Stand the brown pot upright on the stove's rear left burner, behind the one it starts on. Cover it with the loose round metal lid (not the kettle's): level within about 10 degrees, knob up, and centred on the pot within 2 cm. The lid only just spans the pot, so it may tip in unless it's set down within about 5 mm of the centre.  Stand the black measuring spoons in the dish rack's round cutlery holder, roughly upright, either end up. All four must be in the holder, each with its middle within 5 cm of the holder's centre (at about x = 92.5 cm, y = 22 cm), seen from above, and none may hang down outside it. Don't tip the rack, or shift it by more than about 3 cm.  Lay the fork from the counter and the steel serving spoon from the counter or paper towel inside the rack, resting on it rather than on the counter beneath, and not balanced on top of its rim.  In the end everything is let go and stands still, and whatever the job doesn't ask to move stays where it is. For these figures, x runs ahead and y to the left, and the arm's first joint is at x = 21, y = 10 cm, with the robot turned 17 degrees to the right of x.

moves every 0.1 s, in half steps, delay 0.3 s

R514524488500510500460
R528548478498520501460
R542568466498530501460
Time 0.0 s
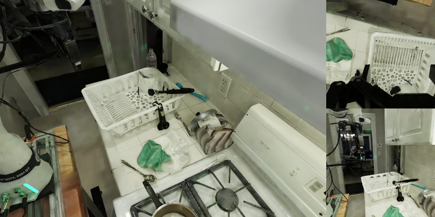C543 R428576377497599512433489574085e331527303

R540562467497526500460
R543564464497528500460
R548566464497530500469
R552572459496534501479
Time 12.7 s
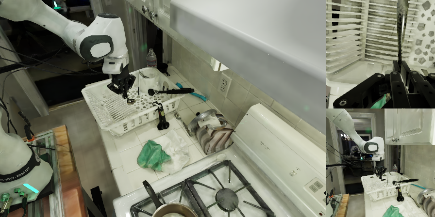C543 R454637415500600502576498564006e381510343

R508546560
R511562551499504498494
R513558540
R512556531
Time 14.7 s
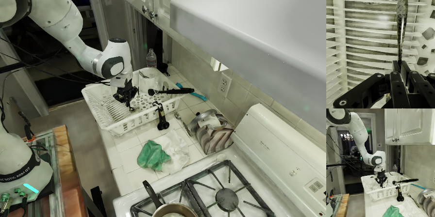C543 R451666428498600500580502561006e405520359

R516500508
R516496508
R515496507
R515496507
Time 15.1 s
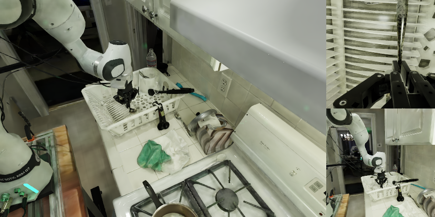C543 R451668428498600500580502560006e406521359

R512498506
R508500504
R504500502
hold
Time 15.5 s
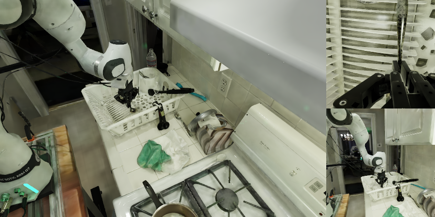C543 R453667429499600500579500561006e406521359

hold
R500500500500500500515
R500500500500500500515
R500500500500500500515
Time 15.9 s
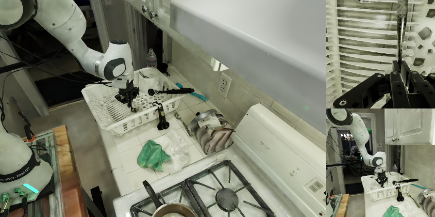C543 R453667429500600500579500561006e406522359

R499500498500500500506
hold
hold
hold
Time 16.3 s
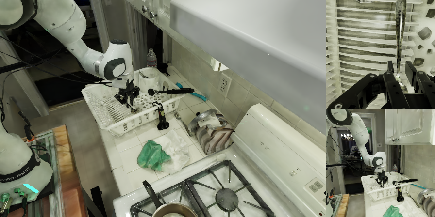C543 R453667430500600500579500561021e406522359

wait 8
R505452497500500497520
R511404495498500494520
R539368482492502481516
R560348467486502470507
R578350455481502459500
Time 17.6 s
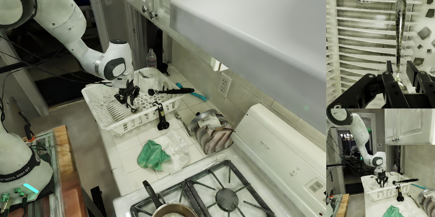C543 R454665430501600501579499561033e404520358

R587362446476504453500
R590386441475504451500
R594404439475506451500
R572444446481506462500
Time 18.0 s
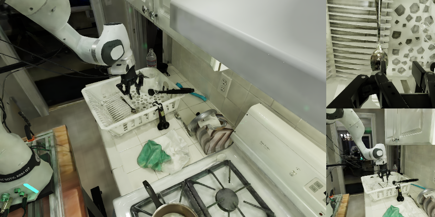C543 R466645426520598494578488561040e395515352

R550474457486504473500
R531496468490504483500
R520504473491504487500
R514508478491502491500
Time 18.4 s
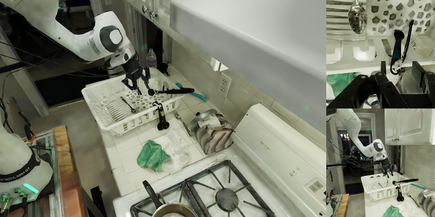C543 R478634419541590486575476562040e391513349

R512508482493502493500
R513508484493502493500
R514508482493502493500
R513506484494502495500
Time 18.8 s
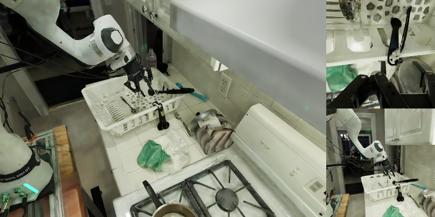C543 R481635416546587483574473562040e392513349

R508504487495502496500
R503500490
R501498494
R501498494
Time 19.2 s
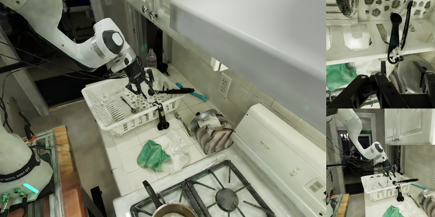C543 R483637414549585482573471562040e393514350

R501498494
R501498494
R501498494
hold
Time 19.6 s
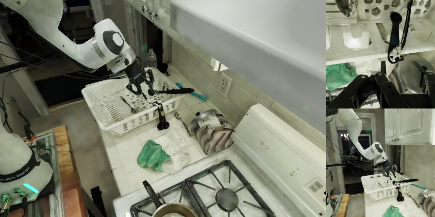C543 R483637414549585481573471562040e393514350

hold
hold
hold
hold
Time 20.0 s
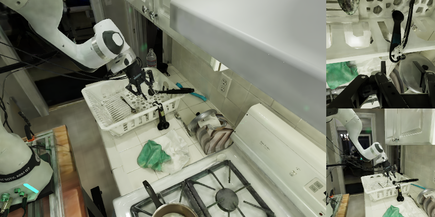C543 R483637413549585480573472562040e393514350

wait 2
R510516497
R518530494
R520536493
R521542495
R520542501
R519538506
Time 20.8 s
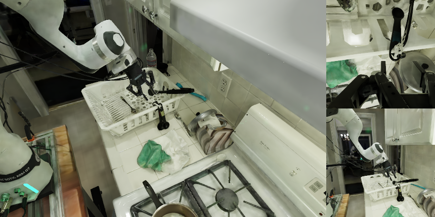C543 R485638411550584478573472562040e394514350

R516534508505498504500
R514530510505498504500
R513528508507498503500
R515528507507498503500
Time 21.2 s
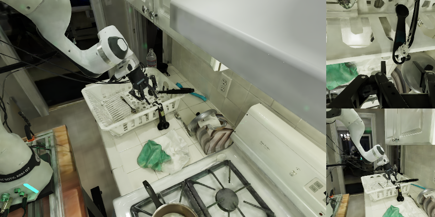C543 R487642410550584477574473562040e397515352

R515528507507498503500
R510524507507498503500
R509520509507498503500
R504516509507498503500
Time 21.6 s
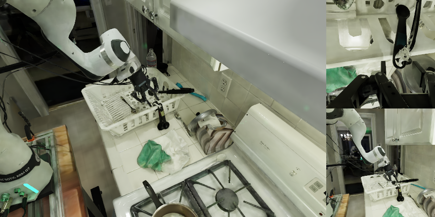C543 R488645409550584477574473562040e399516353

R504512509504498502500
R504512509
R504510509
R503510508
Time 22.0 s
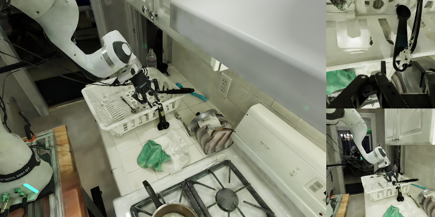C543 R489646410550584477574473562040e400517353

R502508503
R501504502
hold
hold
hold
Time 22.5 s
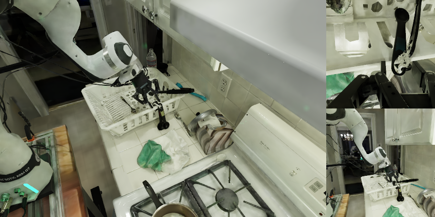C543 R490647410549584479574472562040e401517354

hold
R498500501500500500460
R497500500500500500460
R499500498500500500462
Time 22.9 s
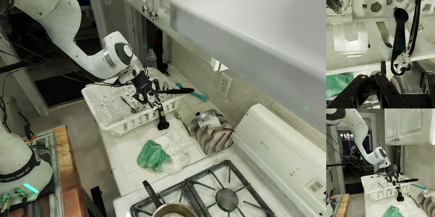C543 R490647410549585479574472562040e401517354

R499500498500500500472
R499500498500500500476
R499500498500500500476
R499500498500500500476
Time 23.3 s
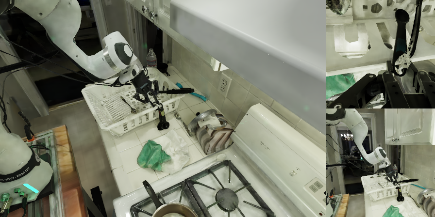C543 R489647411549585479573472562023e402517354

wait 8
R499492496
R500484493
R500474490
R501464487
R501442484
R499426481
R497410478
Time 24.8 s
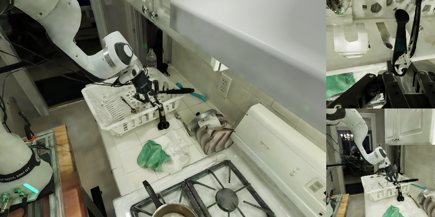C543 R490646411550584480573472562023e401517353

R493404476
R487394475
R484390477
R483386480
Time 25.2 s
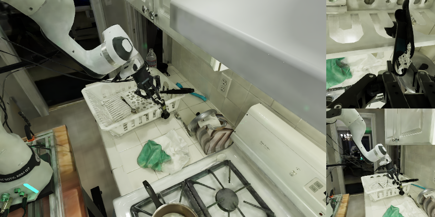C543 R492637410550585481573471562023e396515350

R482384481
R482390498493492500490
R482394516489482498490
R482424540483470497490
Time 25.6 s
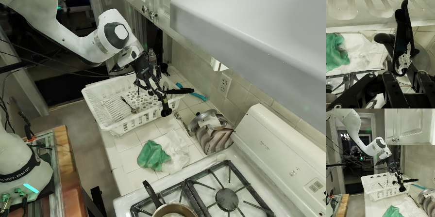C543 R492622408551584481573470562023e388512345

R482452557478462496490
R483476566474456494490
R488488570473452492490
R493494576473452490490
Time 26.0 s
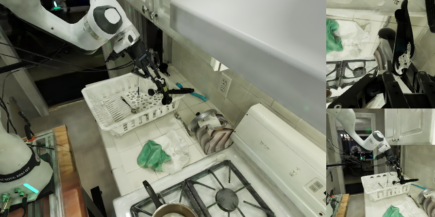C543 R491610412556582484563471572023e382510342

R498496580476450490490
R501496585476450490490
R502496586476448490490
R502494586476448490490
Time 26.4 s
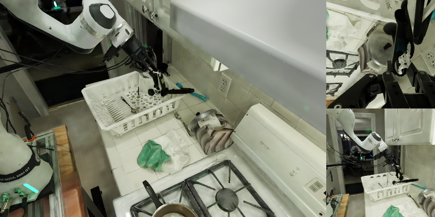C543 R489609421564576488542478588023e383511344

R501494588475448489490
R501494588475450489490
R500494590475450489490
R499494596475450489490
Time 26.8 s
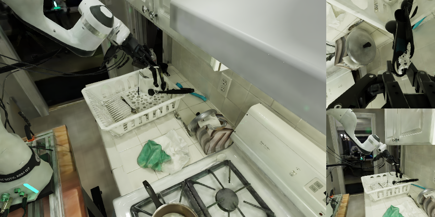C543 R488610432570571497517487598023e385511346

R497496600476448487490
R492498606477452489490
R487500610479456491490
R485498604481464491490
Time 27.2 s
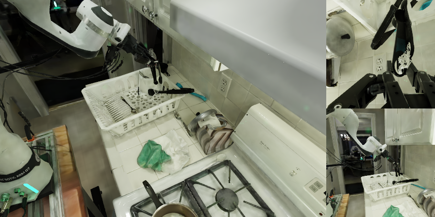C543 R487610444574567507491499600023e388513350

R479500605487472492490
R477500602491480494490
R478502597492484496490
R486498576492490496490
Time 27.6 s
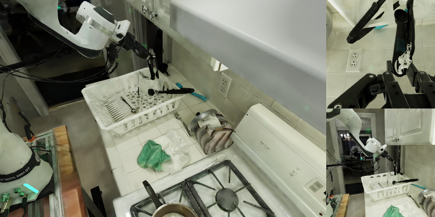C543 R484611457574565516472508596023e392514354

R490498566492494496490
R492496555494498495490
R491496550494500495490
R491494543495500496490
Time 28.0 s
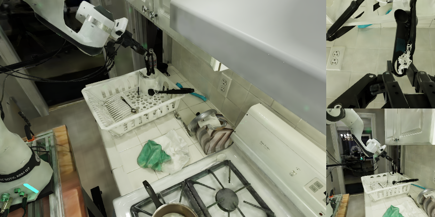C543 R480612468573565520466509593023e395517358

R492494537495502496490
R496494532495502496490
R496494530495502496490
R495494528
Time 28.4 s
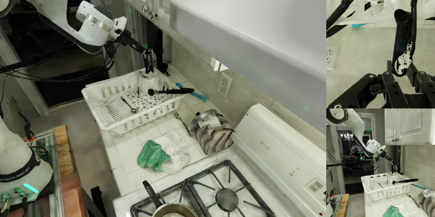C543 R478613473573565521465510593023e396518361

R494494529
R495492523
R497492520
R499492513
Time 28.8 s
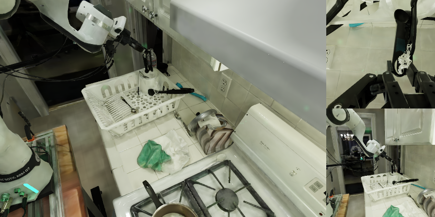C543 R477613476573565521465510593023e397519363

R501492512
R501492509
R500490510
R499492508
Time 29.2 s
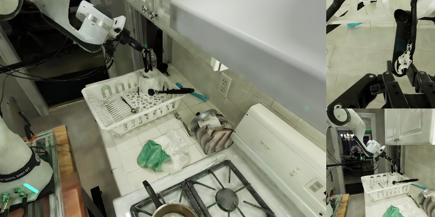C543 R476613477573565521464510593023e397520364

R499496506
hold
hold
R503502498
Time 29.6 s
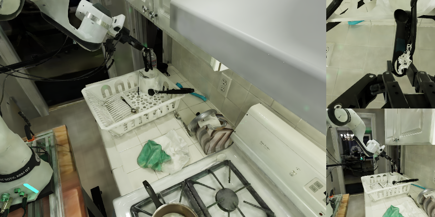C543 R476612478575564519466512593023e397520365

hold
hold
hold
hold
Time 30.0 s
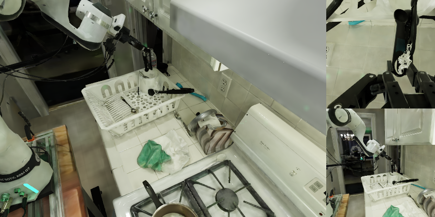C543 R476612478574564519466513593023e397520365

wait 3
R500520500
R500540500
R501560502
R501572502
R503576505
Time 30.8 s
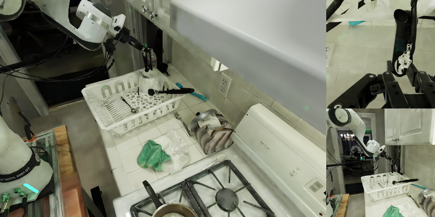C543 R476614478574565518466513593023e398521366

R502574506504500502490
R505570511503500508490
R505566514501500512490
R506554515501500512490
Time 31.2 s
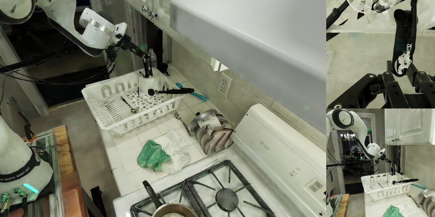C543 R477624478574565517466514593023e401524369

R506546518500500514490
R506538518500500514490
R506532515500500514490
R506528513501498512490
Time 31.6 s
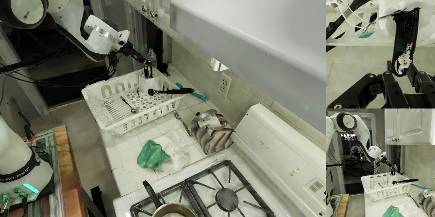C543 R477633478571569515467514593023e404527372

R505522511501498512490
R505522511501498509490
R504522509501498512490
R503526510501498512490
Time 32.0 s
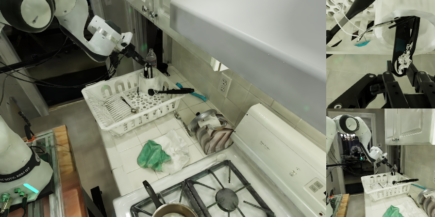C543 R478637479568572513467514593023e406529374

R501526509501498512490
R499524508501498509490
R496520508503498508490
R495516506505498507490
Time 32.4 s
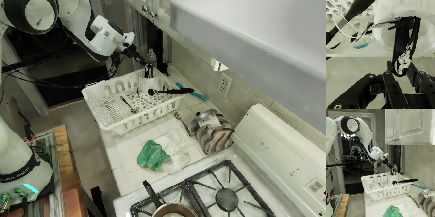C543 R479638480566574512467514593023e407530375

R495512506505498507490
R495512506505498507490
R493512505503498505490
R493508505
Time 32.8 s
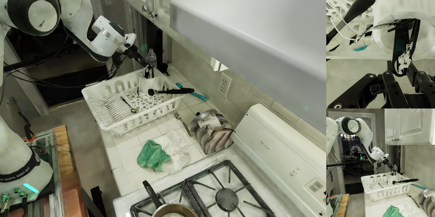C543 R479639480565575512467514593023e408531376

R491506504
R491506504500498503520
R491506504501498502520
R492504503501500502520
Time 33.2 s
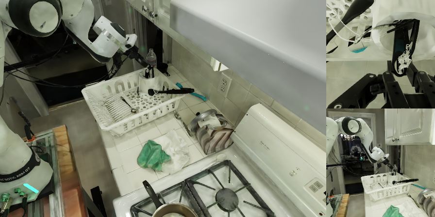C543 R480640480564576513467512593023e409532375

R500500497499500498512
R510492493
R511488492
R510488493
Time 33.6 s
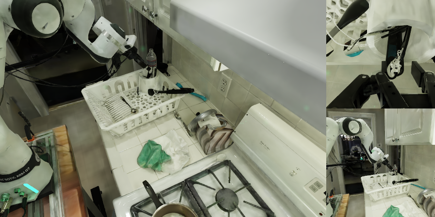C543 R477642482562577514465511593043e409532376

R508488494
R507490495
R504490495
R504492495
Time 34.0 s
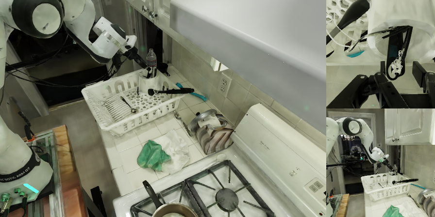C543 R478642481562577514465511593042e409532376

R503494493
R501498494
R499500496
R498502497
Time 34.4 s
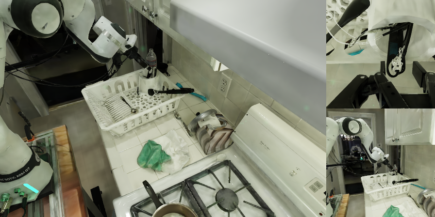C543 R478641481563577514465511593042e409532375

R496502498
R496502498
hold
hold
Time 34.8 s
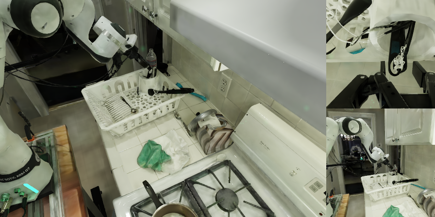C543 R479640481563576514465512593042e409532375

hold
hold
hold
hold
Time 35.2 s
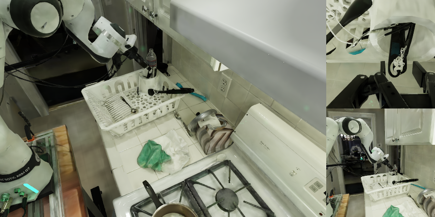C543 R478641481564576514465513593042e408531375

hold
R477460492
R454420484501500502500
R447396447504492512500
R445388409504484519500
R457408388505482524500
R472430380503482522500
R473450386505482521500
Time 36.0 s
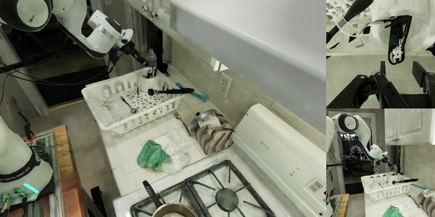C543 R473629478561578516463510592042e403525368

R475470420504486517500
R474482425503490515500
R471490425502492513500
R473494416503494515500
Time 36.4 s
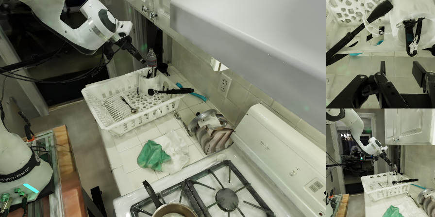C543 R471619461552583521456504590042e393515355

R480492433503494510500
R482498429501498509500
R484504426500502507500
R485512417500506507500
